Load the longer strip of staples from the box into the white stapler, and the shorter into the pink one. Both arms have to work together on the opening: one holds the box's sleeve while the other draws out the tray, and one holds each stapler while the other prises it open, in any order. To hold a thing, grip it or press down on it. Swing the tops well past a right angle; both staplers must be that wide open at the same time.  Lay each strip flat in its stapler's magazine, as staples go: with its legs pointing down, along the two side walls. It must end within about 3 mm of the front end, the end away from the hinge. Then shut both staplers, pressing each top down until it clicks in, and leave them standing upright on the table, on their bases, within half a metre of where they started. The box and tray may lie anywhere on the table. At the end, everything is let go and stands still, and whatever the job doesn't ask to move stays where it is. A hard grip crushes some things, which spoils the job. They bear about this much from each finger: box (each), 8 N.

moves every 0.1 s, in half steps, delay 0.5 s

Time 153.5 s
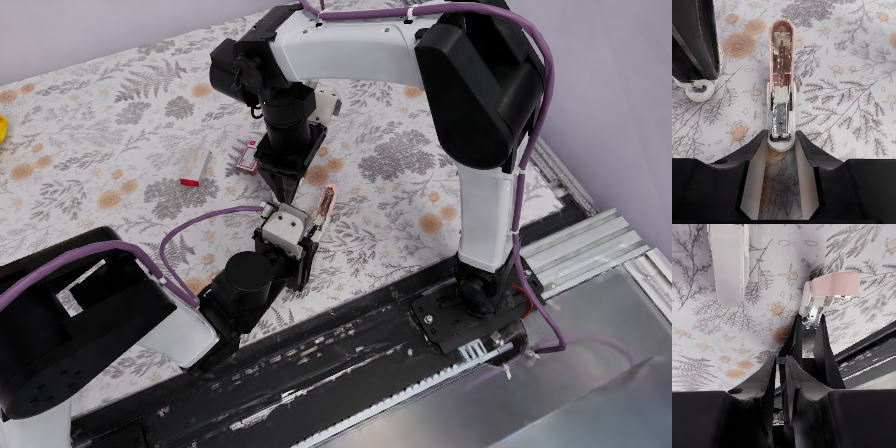C561 R477654345503600499591497458012 L484670336547526584587500452027

R504506508507510510500
R494502510507510510500
R490500509507510510500
R492502504508508508500
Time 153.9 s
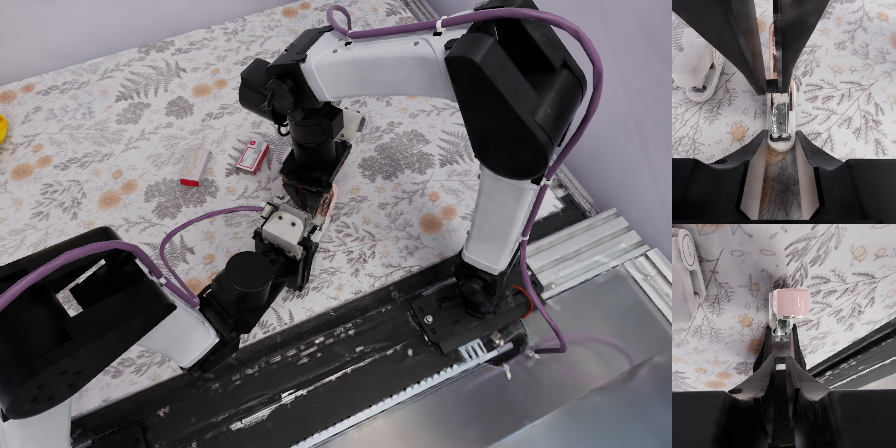C561 R486660341505600498590494456011 L484670336547526584587500452027

R494498504506508508500
R492494504506508508500
R488494501506506508500
R486496497506506508500
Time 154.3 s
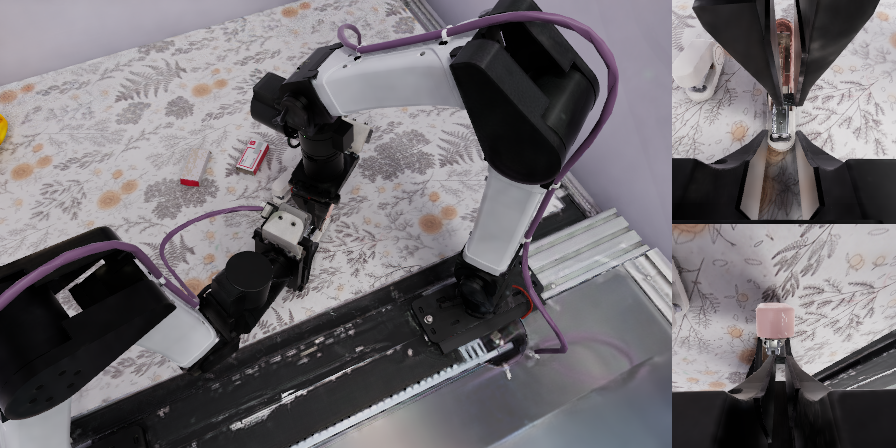C561 R488664340504600499589496455011 L484670336547526584587500452027

R486498495506504506500
R488496499504504506500
R492492504504506506500
R494490506504506506500
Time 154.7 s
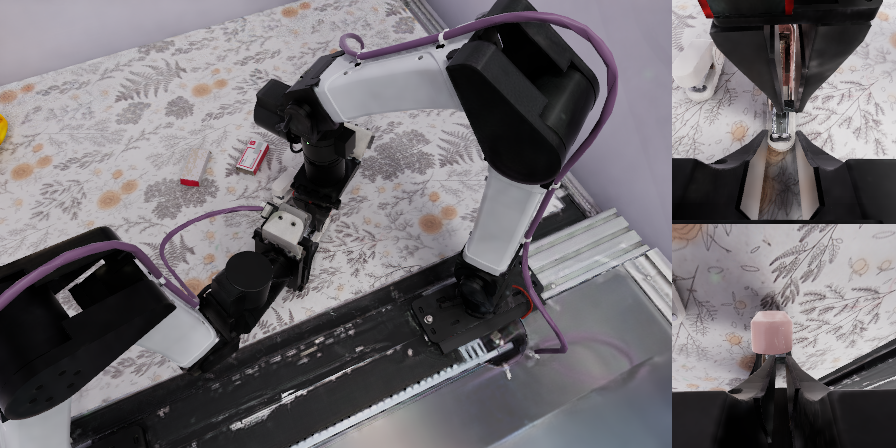C561 R488666340503600499589497454011 L484670336547526584587500452027

R496490504504506504500
R498490504504506504500
R496488504504506504500
R498488504502504504500
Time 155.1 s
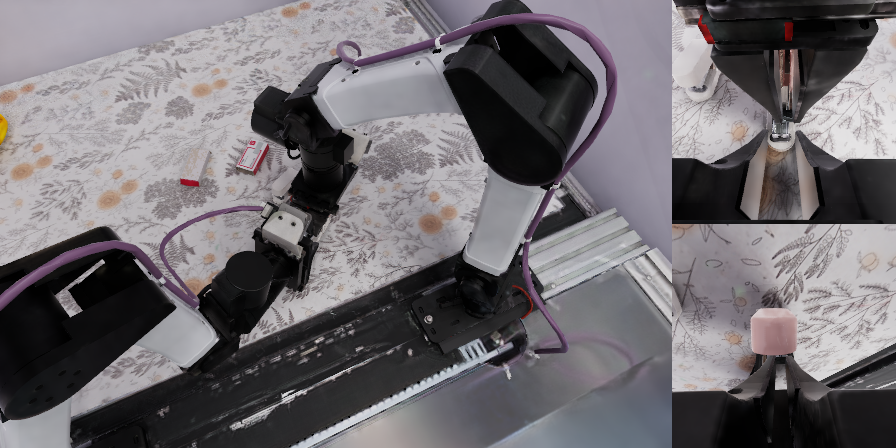C561 R487667338502600500589499454011 L484670336547526584587500452027

R498488504
R498492504
R500496502
hold
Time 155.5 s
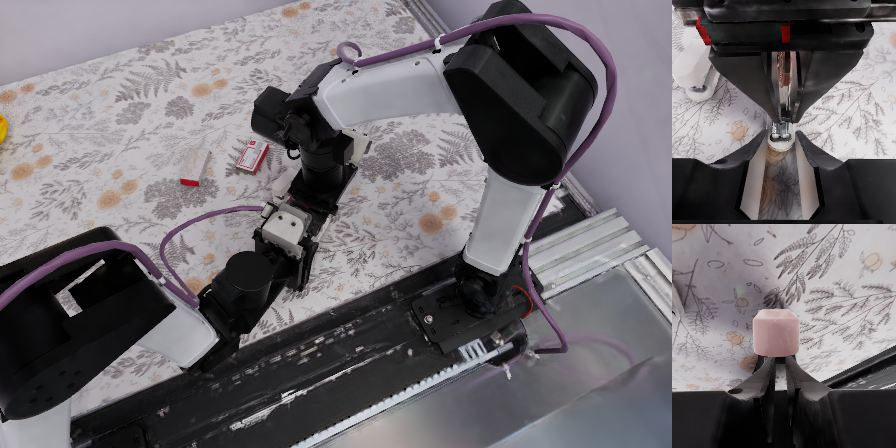C561 R487667338501600500589499453011 L484670336547526584587500452027

hold
R500502502
R498506502
R498510502
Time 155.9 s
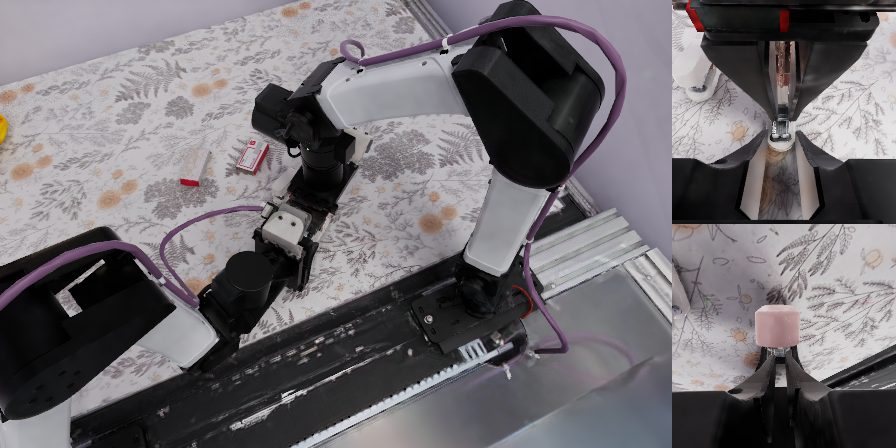C561 R486666339500600501588501452011 L484670336547526584587500452027

R496512502
R496512502
R498512500
R500512500
R500512500
R502512500
R502512498
R504510498
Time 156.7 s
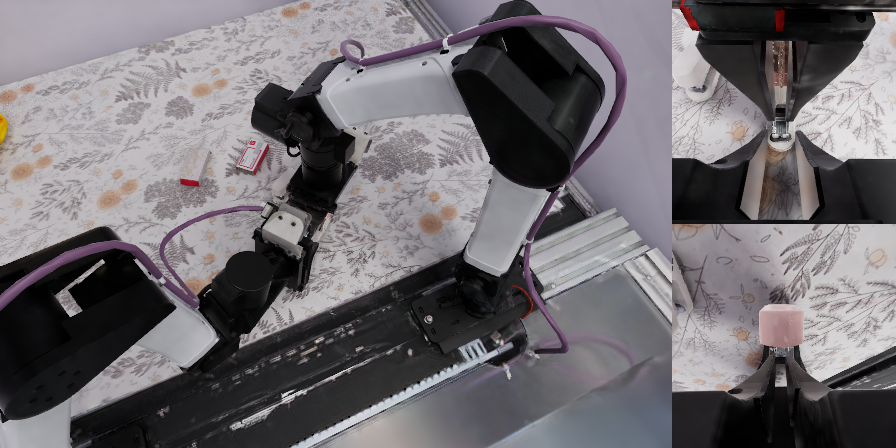C561 R486666339499600502588502452011 L484670336547526584587500452027

R502506498
hold
hold
hold
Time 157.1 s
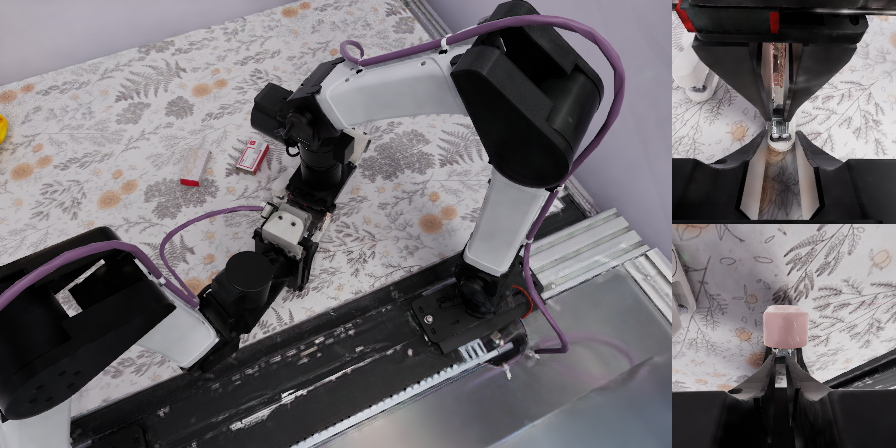C561 R486667339498600502588502452012 L484670336547526584587500452027

R502500498
hold
R504500498
R504500498
R504500498
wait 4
